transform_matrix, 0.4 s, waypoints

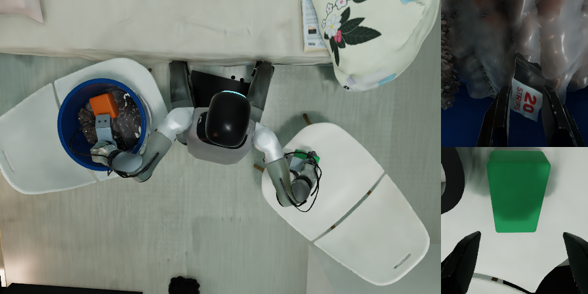R -101 -373 512, 2 -23 -97, 100 -7 4, 78. L -156 365 608, 10 1 -99, 33 -94 3, 25. Camera 137 26 1908, -18 -3 -98, 22 -98 -1
right matrix: 0.077 0.997 0.024 -0.101 0.970 -0.069 -0.235 -0.373 -0.232 0.041 -0.972 0.512; gripper: 0.078
left matrix: 0.940 0.326 0.103 -0.156 0.327 -0.945 0.005 0.365 0.099 0.029 -0.995 0.608; gripper: 0.025

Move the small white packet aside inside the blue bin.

right matrix: 0.081 0.996 0.022 -0.102 0.969 -0.073 -0.237 -0.373 -0.234 0.040 -0.971 0.514
left matrix: 0.942 0.328 0.074 -0.161 0.329 -0.944 0.010 0.366 0.073 0.015 -0.997 0.610; gripper: 0.058
